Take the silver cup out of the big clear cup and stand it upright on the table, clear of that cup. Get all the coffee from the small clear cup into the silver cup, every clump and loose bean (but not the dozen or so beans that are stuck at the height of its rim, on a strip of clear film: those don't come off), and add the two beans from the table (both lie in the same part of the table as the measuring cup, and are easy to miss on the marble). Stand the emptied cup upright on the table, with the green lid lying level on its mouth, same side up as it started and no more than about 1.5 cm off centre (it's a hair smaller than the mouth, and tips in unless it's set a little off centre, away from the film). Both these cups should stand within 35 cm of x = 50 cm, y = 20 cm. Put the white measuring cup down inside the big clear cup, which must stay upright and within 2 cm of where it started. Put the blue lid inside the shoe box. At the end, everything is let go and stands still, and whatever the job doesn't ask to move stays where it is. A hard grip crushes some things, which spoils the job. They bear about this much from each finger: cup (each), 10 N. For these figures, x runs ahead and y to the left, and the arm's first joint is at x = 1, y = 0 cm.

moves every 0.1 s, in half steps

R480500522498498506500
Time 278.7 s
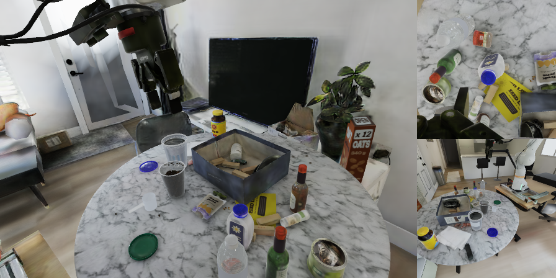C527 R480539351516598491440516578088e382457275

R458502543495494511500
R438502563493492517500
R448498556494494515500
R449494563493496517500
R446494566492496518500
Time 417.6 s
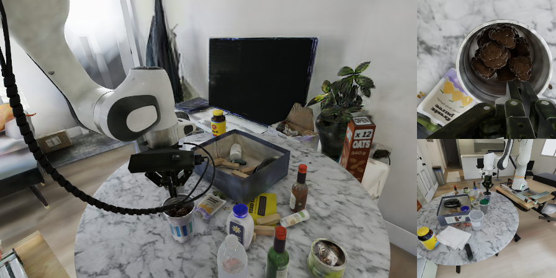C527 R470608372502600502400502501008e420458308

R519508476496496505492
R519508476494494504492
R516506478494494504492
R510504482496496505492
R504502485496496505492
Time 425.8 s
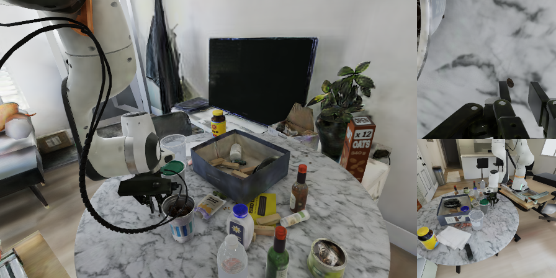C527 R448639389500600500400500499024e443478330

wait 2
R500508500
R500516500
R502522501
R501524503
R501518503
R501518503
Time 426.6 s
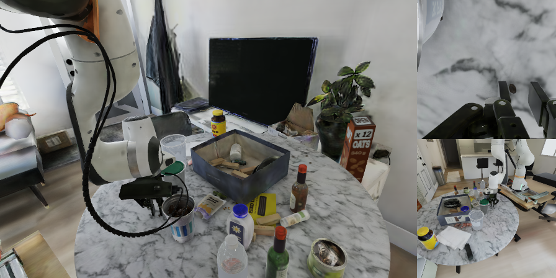C527 R448642389500600500400500499024e444480332

R501516503
R501516503
R501516503
R501512503
R501508503
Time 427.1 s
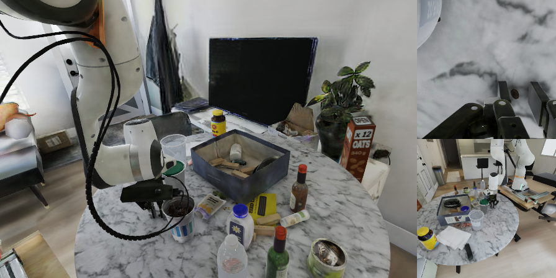C527 R448645389500600500400500499024e445482334

R501504503
hold
hold
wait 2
R498502499500500500476
R498502499500500500476
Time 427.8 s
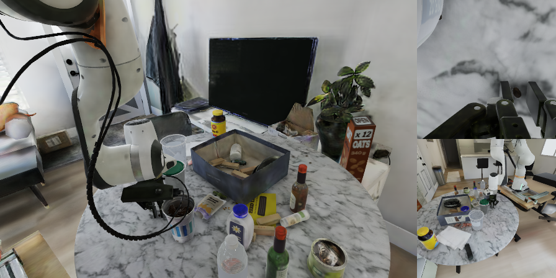C527 R449645389500600501400500499015e445483334

R498502499500500500480
R494502498498500499490
R494502498498500499494
R494502498498500499494
R494502498499500502494
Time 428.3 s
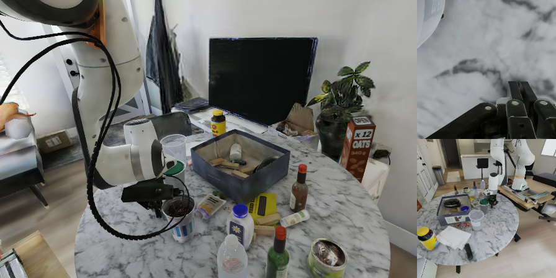C527 R449645389501600501400501499006e444483334

R494502498
R494502498
R494502498
R494502498
R494502498
R494502498
R494502498
R494502498
R495502496
R495502496
R497502497
R497502497
R497502497
R497502497
R497502497
R497502497
R497502497
R497492497
R497482497
R497472497
R502462494
R510420491
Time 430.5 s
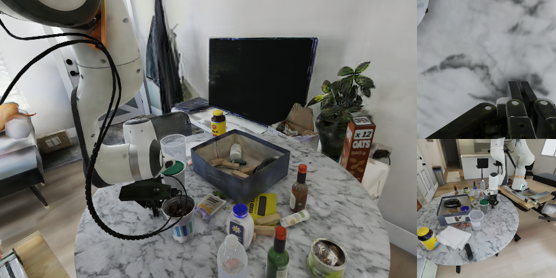C527 R446644391497600502400497500006e445481332

R516380487496498494494
R521342483497496492494
R524322474496496489494
R522360464494494489494
R522364453492494488494
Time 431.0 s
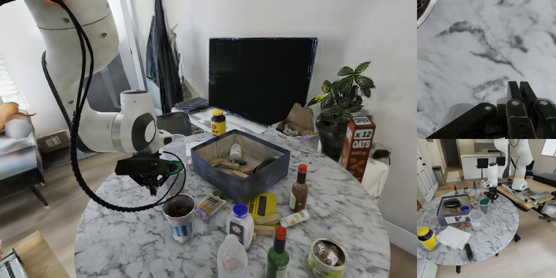C527 R447623394496600504400496500006e438469320

R520364450492496488494
R540382437491496490494
R565402419490496487494
R574430410490496487494
R578460405492496488494
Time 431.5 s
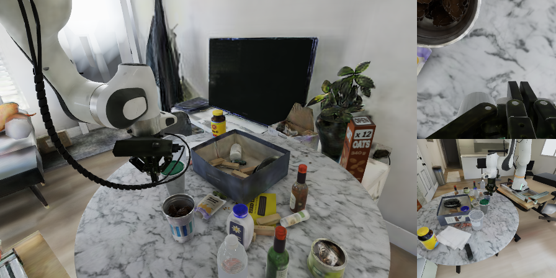C527 R454607388496600503400496500006e422460312

R577480407493496491494
R573492412492496492494
R558494431494498493494
R551496442496498494494
R546498450496498494494
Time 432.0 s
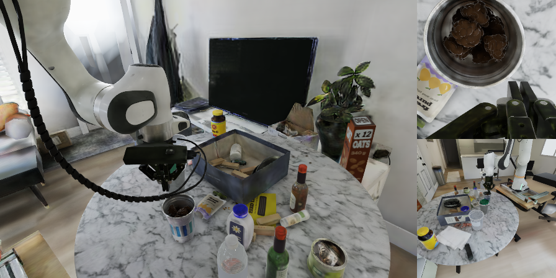C527 R464607378497600502400497500006e421458309

R541500455496496494494
R540500458497496492494
R537502464499496493494
R534502467499496493494
R532502470499496493494
